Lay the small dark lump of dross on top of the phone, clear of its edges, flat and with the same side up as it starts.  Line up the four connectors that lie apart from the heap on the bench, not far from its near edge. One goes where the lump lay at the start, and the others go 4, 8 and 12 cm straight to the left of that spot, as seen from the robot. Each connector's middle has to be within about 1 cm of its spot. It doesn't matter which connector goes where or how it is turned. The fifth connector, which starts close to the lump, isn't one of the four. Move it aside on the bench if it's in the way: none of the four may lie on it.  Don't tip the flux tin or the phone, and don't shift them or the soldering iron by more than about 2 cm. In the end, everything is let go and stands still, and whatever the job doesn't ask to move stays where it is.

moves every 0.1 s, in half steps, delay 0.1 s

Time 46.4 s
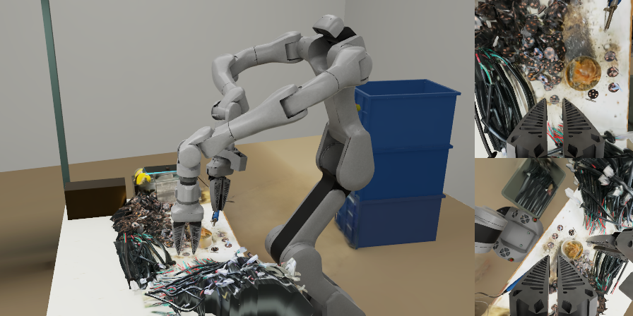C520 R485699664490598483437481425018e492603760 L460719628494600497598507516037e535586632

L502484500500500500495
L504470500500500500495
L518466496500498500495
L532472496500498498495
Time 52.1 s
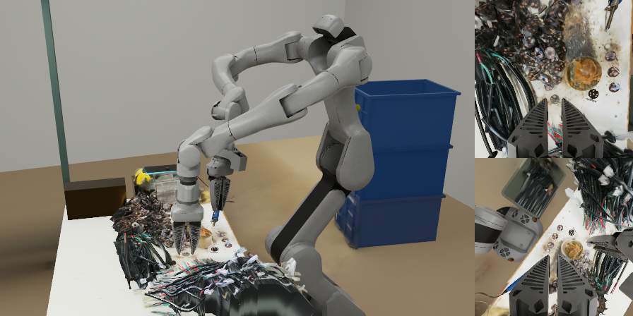C520 R485699664490598483437481425018e492603760 L460718629494600497599506516033e536585631

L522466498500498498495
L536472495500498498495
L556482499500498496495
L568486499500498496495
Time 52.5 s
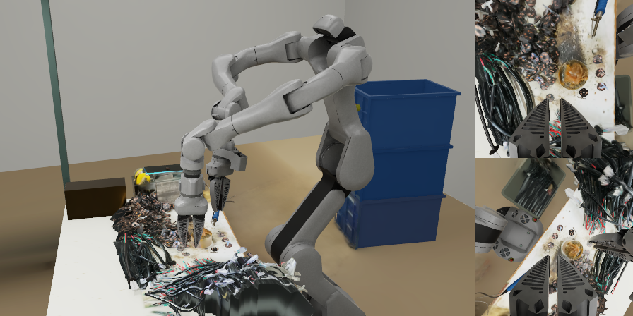C520 R485699664490598483437481425018e492603760 L465713630495600497599505515026e539581626

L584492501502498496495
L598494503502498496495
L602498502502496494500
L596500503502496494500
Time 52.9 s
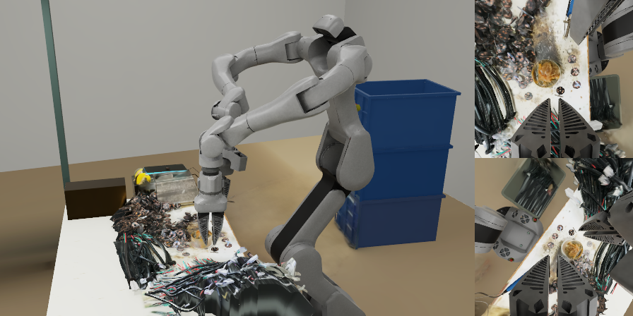C520 R485699664490598483437481425018e492603760 L485712632498600499599502515018e550576615

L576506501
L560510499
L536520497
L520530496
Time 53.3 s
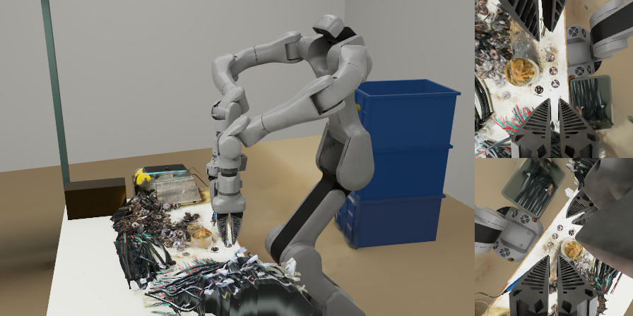C520 R485699664490598483437481425018e492603760 L496714633499600499599501516018e557576610

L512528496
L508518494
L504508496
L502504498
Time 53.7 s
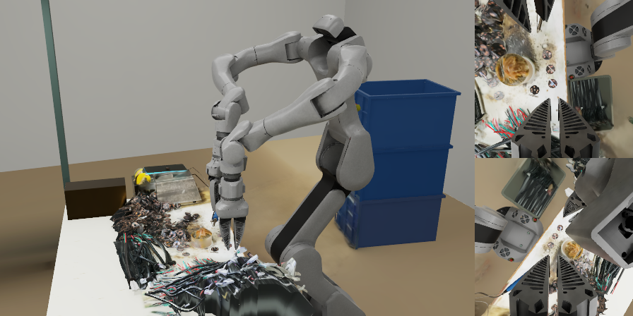C520 R485699664490598483437481425018e492603760 L498718632500600499599500517018e557578610

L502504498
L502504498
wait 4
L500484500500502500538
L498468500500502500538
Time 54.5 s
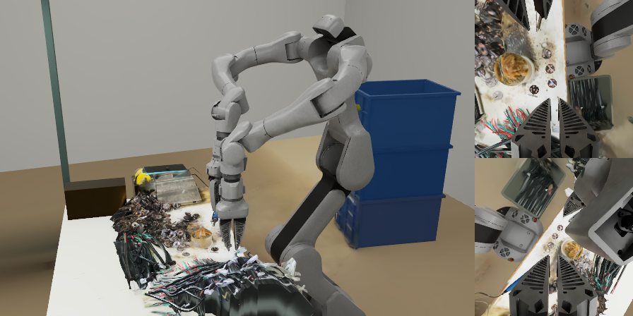C520 R485699664490598483437481425018e492603760 L498717632500600499599500516036e557577610

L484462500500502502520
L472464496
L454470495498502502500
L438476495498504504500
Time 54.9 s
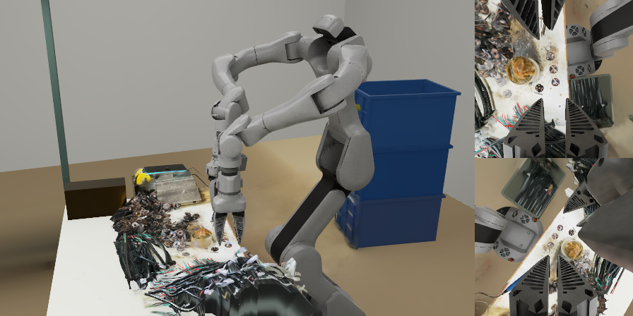C520 R485699664490598483437481425018e492603760 L493711631499600498599502515055e556575611

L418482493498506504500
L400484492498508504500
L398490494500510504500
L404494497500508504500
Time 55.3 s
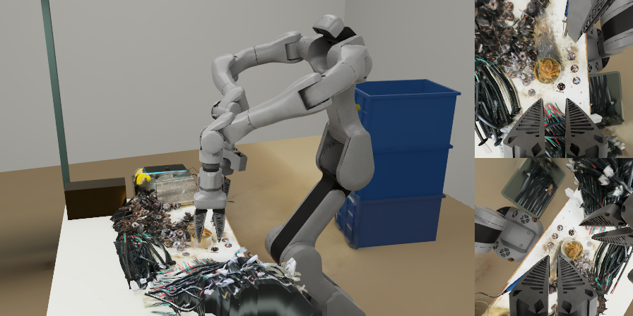C520 R485699664490598483437481425018e492603760 L474708629495600497599505510055e547575618

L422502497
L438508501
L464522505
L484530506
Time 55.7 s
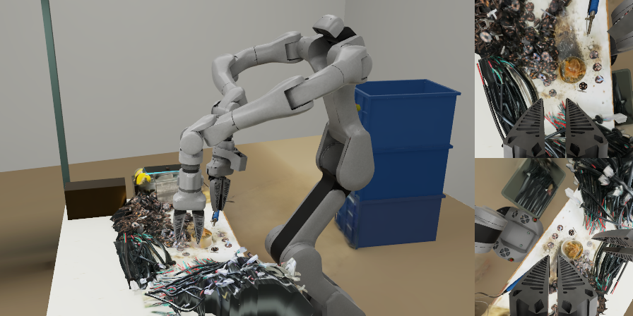C520 R485699664490598483437481425018e492603760 L460710627494600497599507509055e538579627

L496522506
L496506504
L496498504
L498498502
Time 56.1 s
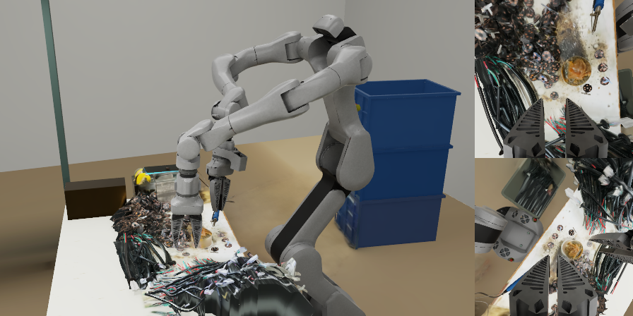C520 R485699664490598483437481425018e492603760 L460713627494600497599506508055e536581630

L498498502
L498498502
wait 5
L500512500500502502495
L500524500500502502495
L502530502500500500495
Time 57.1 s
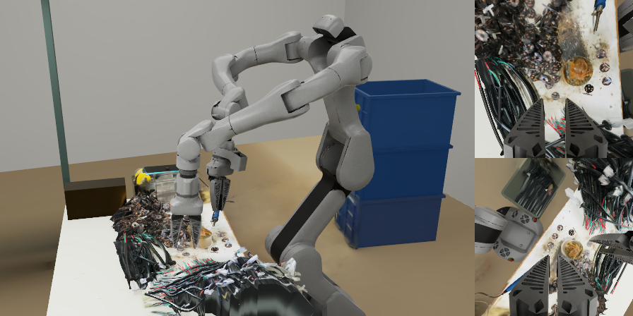C520 R485699664490598483437481425018e492603760 L460715628493600497599507508050e536583630

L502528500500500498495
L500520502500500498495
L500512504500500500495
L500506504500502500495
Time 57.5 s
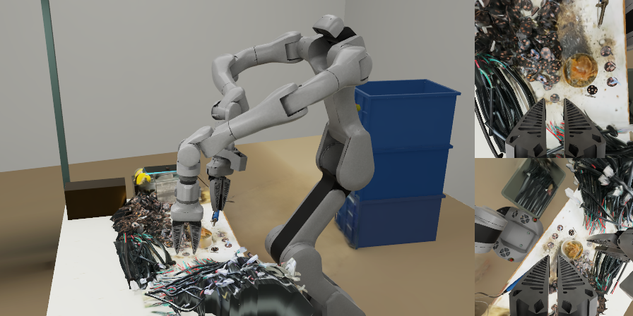C520 R485699664490598483437481425018e492603760 L460719628493600497599507508043e535585632

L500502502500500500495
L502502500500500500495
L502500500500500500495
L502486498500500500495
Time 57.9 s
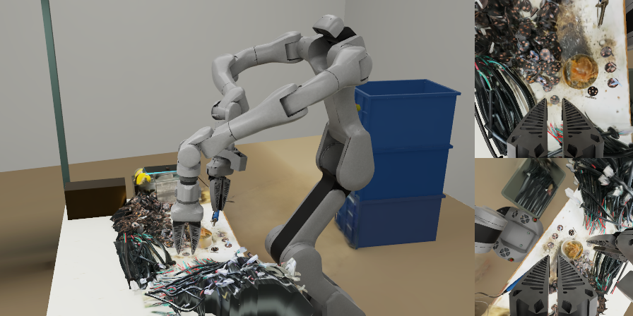C520 R485699664490598483437481425018e492603760 L460719628493600497599507507036e535585632

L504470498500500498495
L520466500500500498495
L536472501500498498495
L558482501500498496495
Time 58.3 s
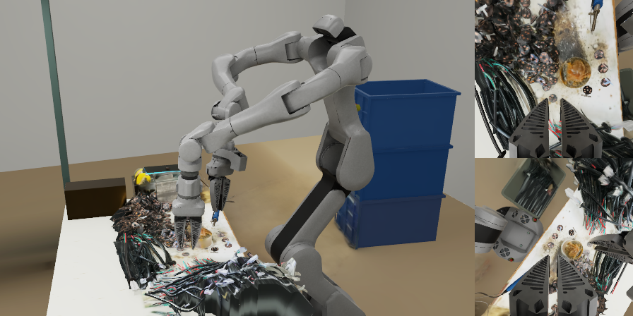C520 R485699664490598483437481425018e492603760 L462714629494600497600506507028e538582628

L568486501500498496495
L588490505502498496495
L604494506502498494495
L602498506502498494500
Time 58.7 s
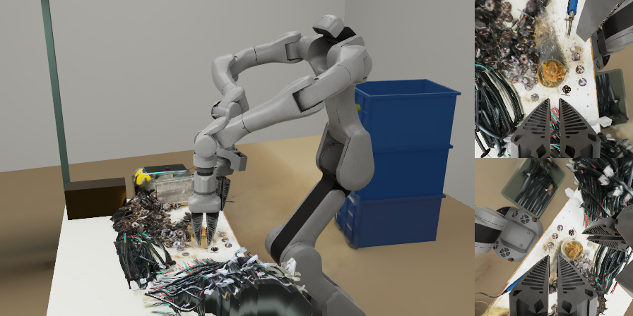C520 R485699664490598483437481425018e492603760 L481712631498600498600502507019e548577617

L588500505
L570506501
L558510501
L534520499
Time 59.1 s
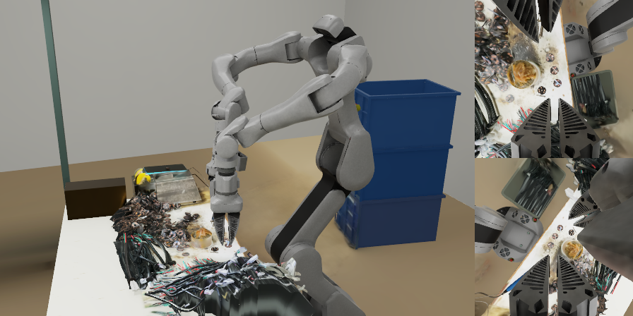C520 R485699664490598483437481425018e492603760 L496714632499600499600501507018e556575611

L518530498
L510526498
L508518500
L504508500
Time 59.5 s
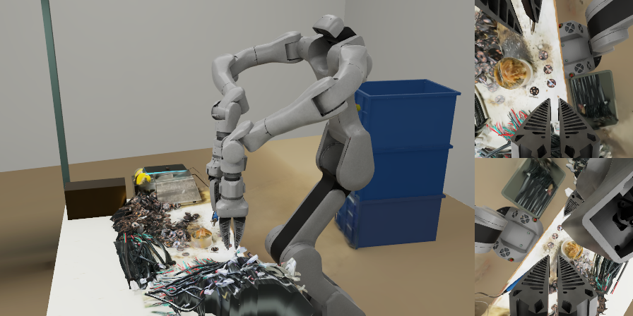C520 R485699664490598483437481425018e492603760 L497718632499600498600501508018e558577610

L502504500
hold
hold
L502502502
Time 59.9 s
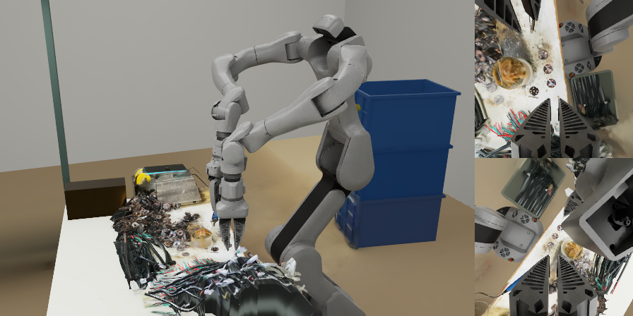C520 R485699664490598483437481425018e492603760 L498718632499600498600501508018e558577610

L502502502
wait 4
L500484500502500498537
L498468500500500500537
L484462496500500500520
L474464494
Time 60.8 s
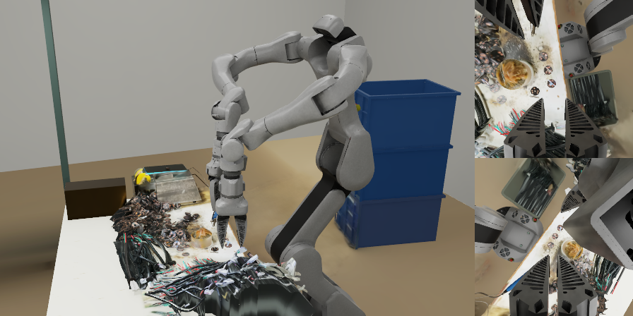C520 R485699664490598483437481425018e492603760 L497715632499600499600501507053e558576610

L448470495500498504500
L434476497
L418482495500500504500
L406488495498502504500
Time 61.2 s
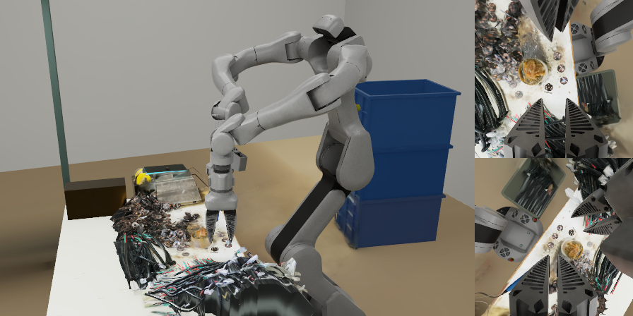C520 R485699664490598483437481425018e492603760 L484709629496600498600504508054e552574614

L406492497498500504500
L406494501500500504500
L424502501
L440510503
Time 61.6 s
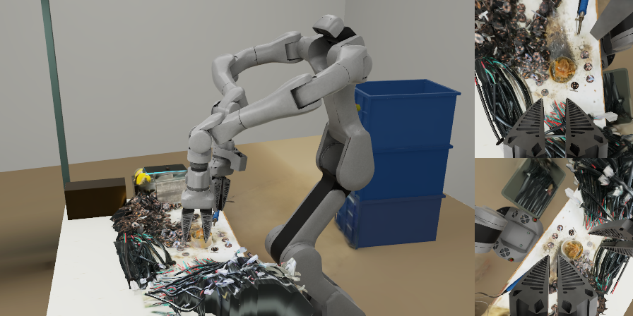C520 R485699664490598483437481425018e492603760 L465708627493600496599507508055e542577623

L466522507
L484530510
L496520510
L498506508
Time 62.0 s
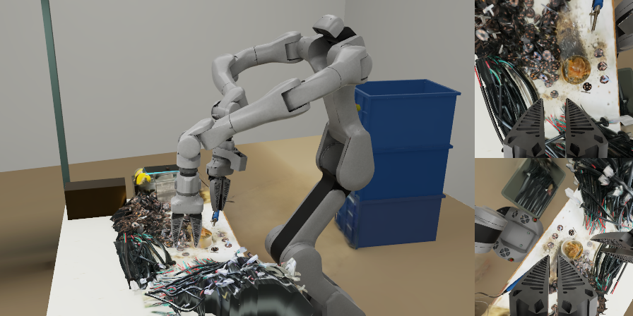C520 R485699664490598483437481425018e492603760 L460713627494600496600506508055e537581629

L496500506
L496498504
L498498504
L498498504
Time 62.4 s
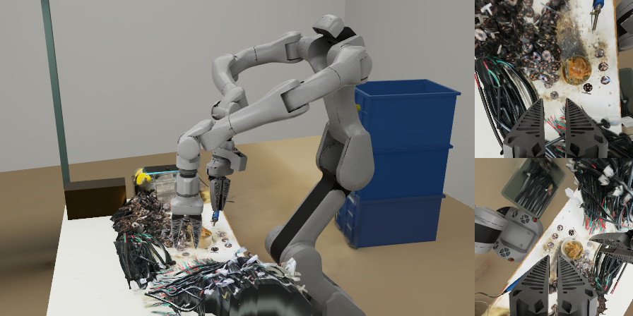C520 R485699664490598483437481425018e492603760 L460713627494600496600506508055e536581630

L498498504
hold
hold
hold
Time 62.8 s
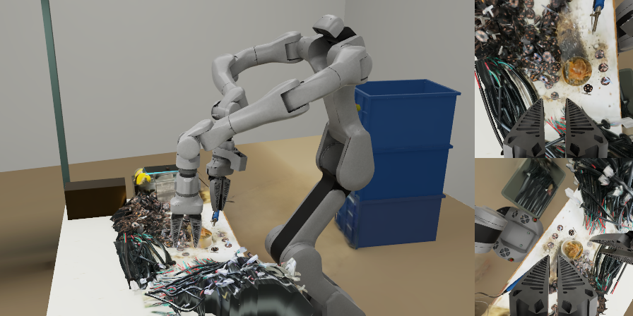C520 R485699664490598483437481425018e492603760 L460713628494600497599507508055e536582630

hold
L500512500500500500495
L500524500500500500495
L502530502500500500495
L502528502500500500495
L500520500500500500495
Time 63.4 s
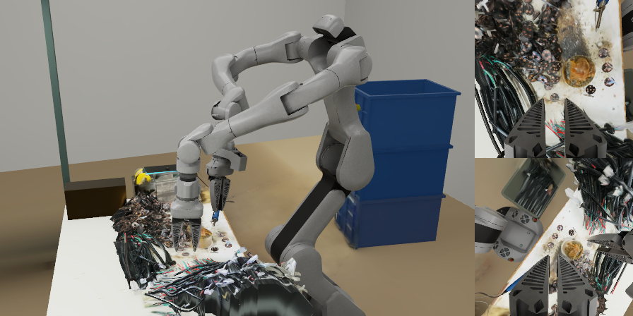C520 R485699664490598483437481425018e492603760 L460717628493600497599507508046e536584632

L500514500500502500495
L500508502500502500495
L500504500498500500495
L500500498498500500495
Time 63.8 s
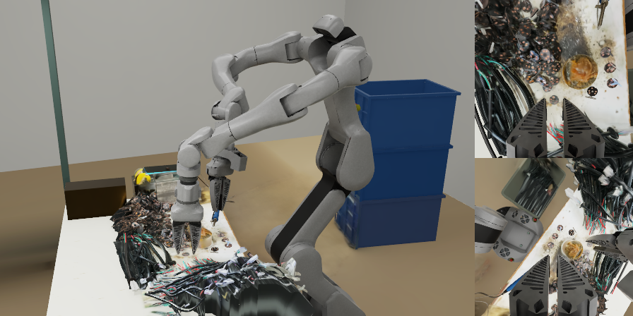C520 R485699664490598483437481425018e492603760 L460719628493600497599507508039e535585632

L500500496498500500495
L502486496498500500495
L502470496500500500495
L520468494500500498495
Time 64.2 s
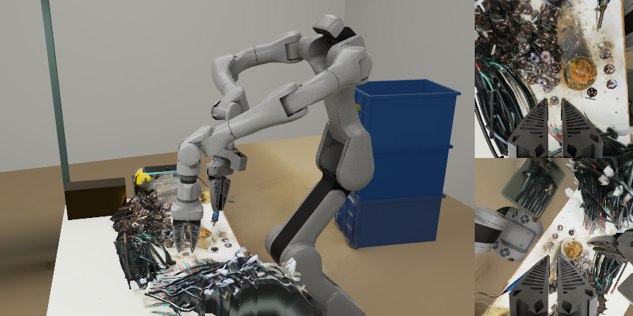C520 R485699664490598483437481425018e492603760 L460716629493600498599507507031e537584630

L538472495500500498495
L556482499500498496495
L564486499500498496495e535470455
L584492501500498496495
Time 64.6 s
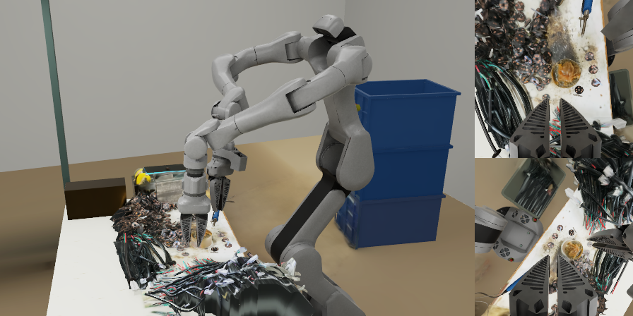C520 R485699664490598483437481425018e492603760 L470713630496600498600505507023e543578622

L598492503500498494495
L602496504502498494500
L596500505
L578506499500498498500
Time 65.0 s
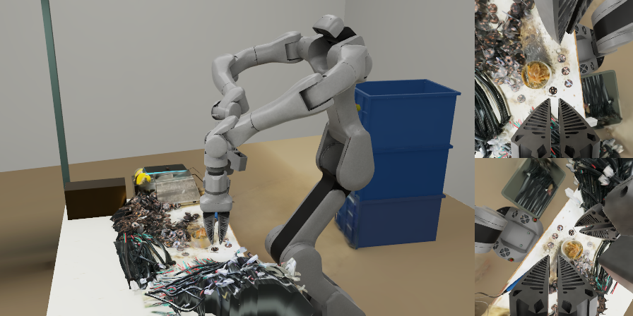C520 R485699664490598483437481425018e492603760 L487712632499600499600501507018e551575614

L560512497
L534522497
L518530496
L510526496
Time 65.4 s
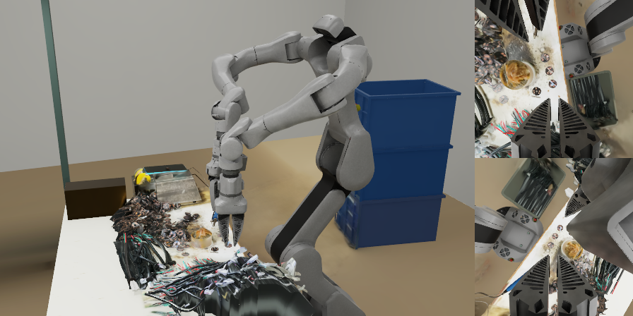C520 R485699664490598483437481425018e492603760 L497716633499600499600501508018e557575610

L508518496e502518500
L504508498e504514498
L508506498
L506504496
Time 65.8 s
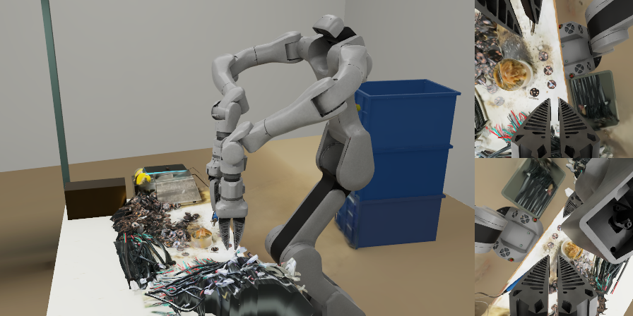C520 R485699664490598483437481425018e492603760 L497718633499600499600501508018e558577610

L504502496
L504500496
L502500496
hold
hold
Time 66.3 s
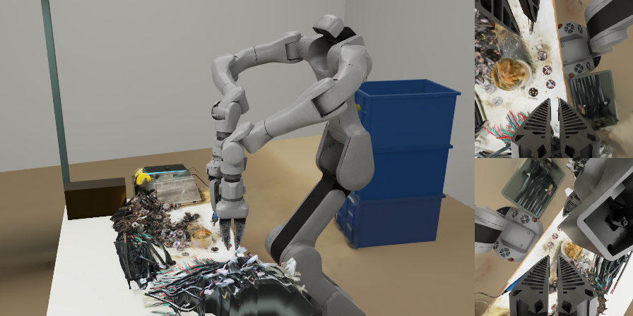C520 R485699664490598483437481425018e492603761 L498718632499600499600501508018e558577610

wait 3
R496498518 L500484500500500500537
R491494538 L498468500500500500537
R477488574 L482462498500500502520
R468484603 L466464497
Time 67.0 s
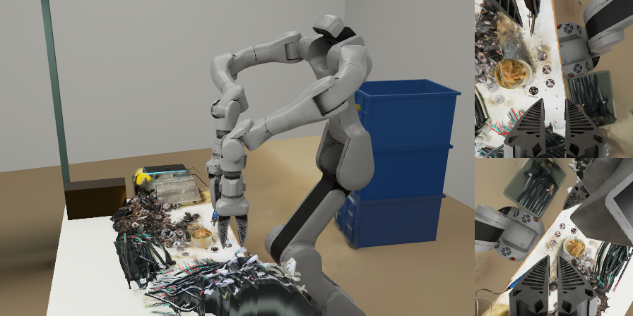C520 R484698672491598483437481424018e491601769 L497714632500600499600501508054e558576610

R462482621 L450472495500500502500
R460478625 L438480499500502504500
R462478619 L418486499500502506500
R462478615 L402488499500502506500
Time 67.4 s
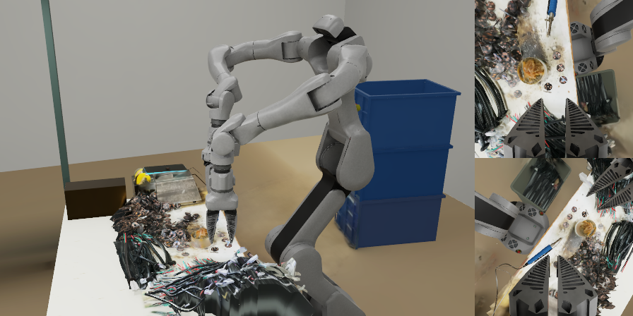C520 R479695693491598484437481425018e489597788 L487710629497600498600503509054e554574612

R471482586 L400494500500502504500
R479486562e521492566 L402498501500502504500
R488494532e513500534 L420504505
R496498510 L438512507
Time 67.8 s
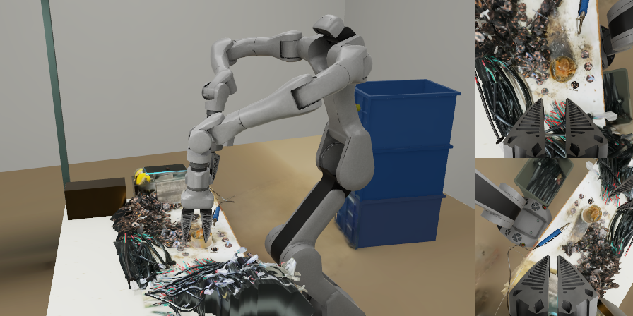C520 R474692709490598484436481425018e491593805 L465708627493600496599507509054e542577623

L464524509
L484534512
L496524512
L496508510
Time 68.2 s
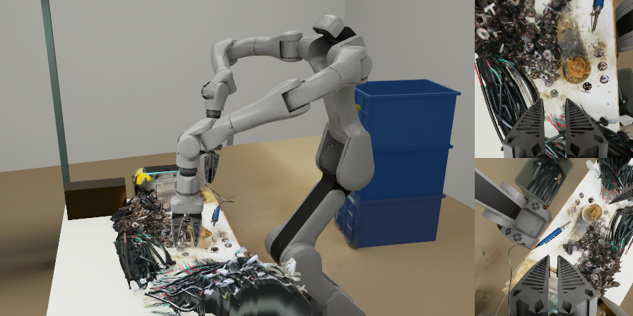C520 R474692709490598484437481425018e492593806 L460712627494600496599506509054e537581629

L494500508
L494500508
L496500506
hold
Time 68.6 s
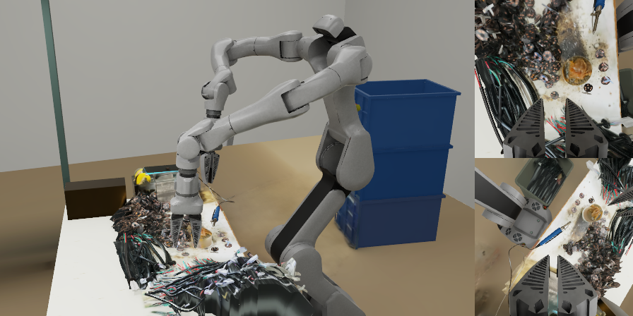C520 R474692709490598484437481425018e492593806 L460713628494600497599507508054e536582630

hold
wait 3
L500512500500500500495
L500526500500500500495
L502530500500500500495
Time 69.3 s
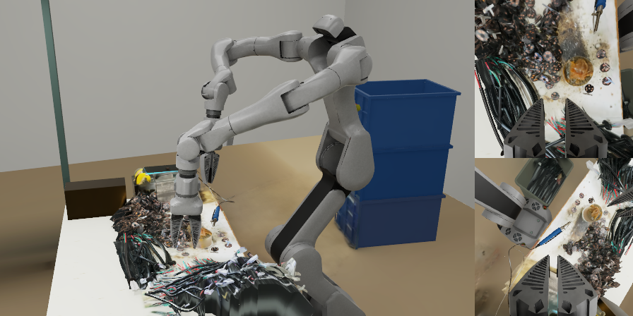C520 R474692709490598484437481425018e492593806 L459715628493600497599507508050e536583631

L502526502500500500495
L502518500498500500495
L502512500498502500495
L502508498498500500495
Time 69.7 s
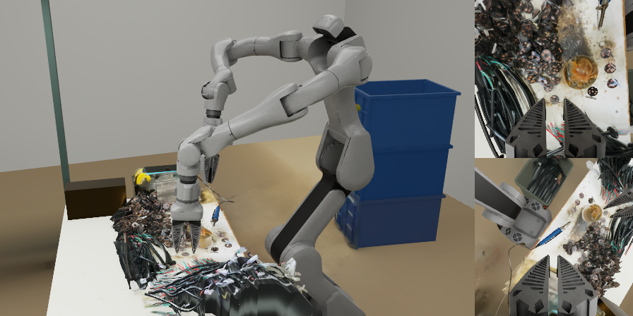C520 R474692709490598484437481425018e492593806 L459718628493600497599507508044e535585632

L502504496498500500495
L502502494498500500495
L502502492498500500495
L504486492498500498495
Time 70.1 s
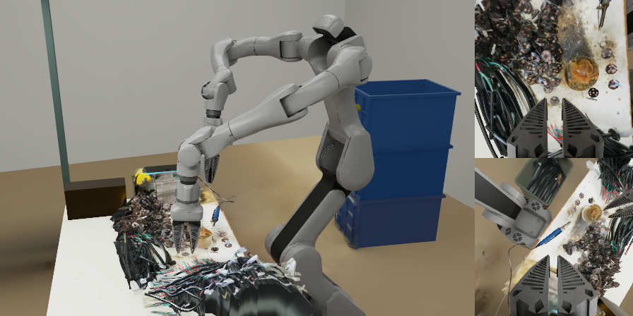C520 R474692709490598484437481425018e492593806 L459719629493600497599508508035e536585632

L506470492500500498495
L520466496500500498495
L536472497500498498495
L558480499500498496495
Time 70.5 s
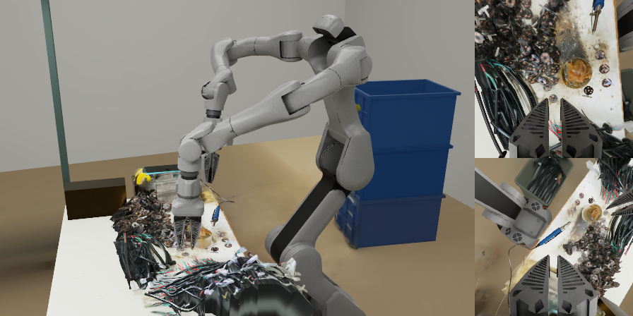C520 R474692709490598484437481425018e492593806 L462714629493600498600507507028e538582628

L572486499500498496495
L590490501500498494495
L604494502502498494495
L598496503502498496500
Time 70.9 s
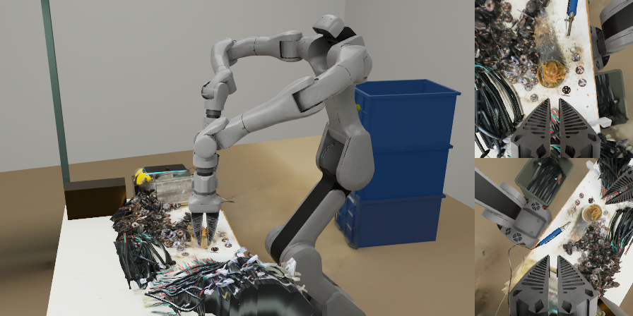C520 R474692709490598484437481425018e492593806 L480712631498600499600502507019e548577617

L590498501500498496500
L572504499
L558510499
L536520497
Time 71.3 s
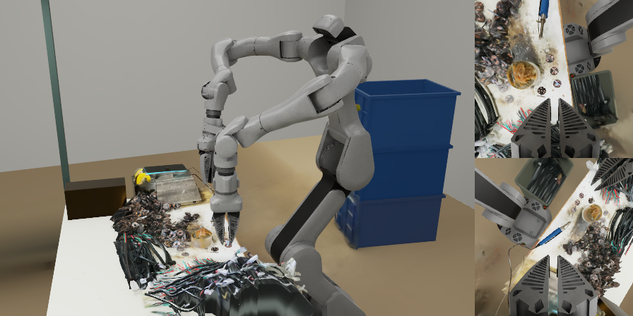C520 R474692709490598484437481425018e492593806 L496714633500600499600501507018e556576611

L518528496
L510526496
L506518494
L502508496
